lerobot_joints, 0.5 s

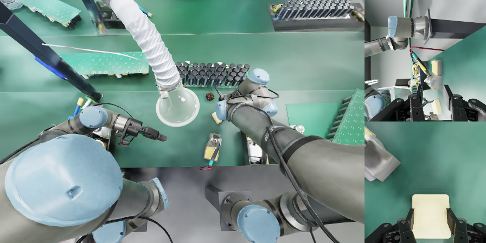R joints -80 -109 -119 -48 108 -108, 476 -217 27, -15 31 -94, 90 44 0, 57. L joints -59 -101 -127 -109 50 -105, 321 92 130, -30 -90 -31, 10 29 -95, 40. Camera 164 3 807, 34 0 -94, -1 -100 0
{"right_j1.pos": -79.9, "right_j2.pos": -109.3, "right_j3.pos": -118.7, "right_j4.pos": -48.2, "right_j5.pos": 107.5, "right_j6.pos": -107.6, "right_grip.pos": 65, "left_j1.pos": -58.7, "left_j2.pos": -101.5, "left_j3.pos": -127.0, "left_j4.pos": -109.0, "left_j5.pos": 50.4, "left_j6.pos": -104.6, "left_grip.pos": 45}

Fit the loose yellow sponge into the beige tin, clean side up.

{"right_j1.pos": -84.7, "right_j2.pos": -106.6, "right_j3.pos": -112.8, "right_j4.pos": -54.1, "right_j5.pos": 108.2, "right_j6.pos": -98.4, "right_grip.pos": 66, "left_j1.pos": -58.7, "left_j2.pos": -101.5, "left_j3.pos": -127.0, "left_j4.pos": -109.0, "left_j5.pos": 50.4, "left_j6.pos": -104.6, "left_grip.pos": 46}
